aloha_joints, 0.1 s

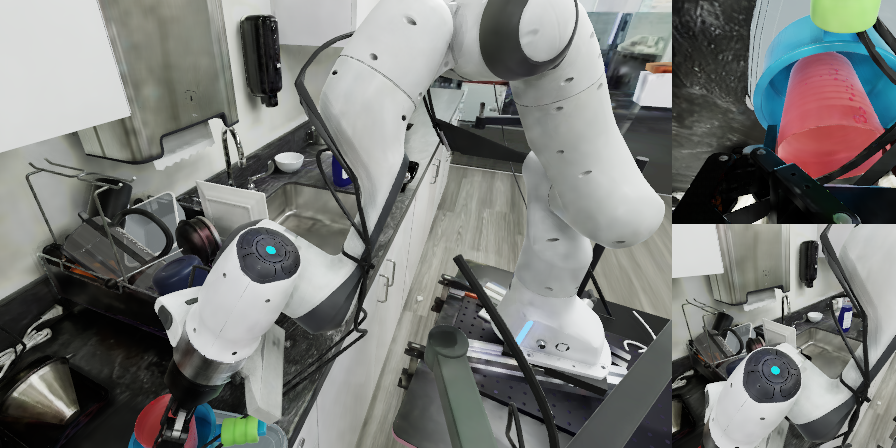R joints 32 31 16 -114 -68 164 72, 445 537 228, 43 27 -86, -54 84 -1, 76. Camera 94 670 741, 42 -74 -53, -87 -49 0
[0.562, 0.546, 0.287, -1.986, -1.182, 2.868, 1.264, 0.87]

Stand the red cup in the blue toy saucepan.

[0.555, 0.544, 0.292, -1.994, -1.172, 2.887, 1.258, 0.41]
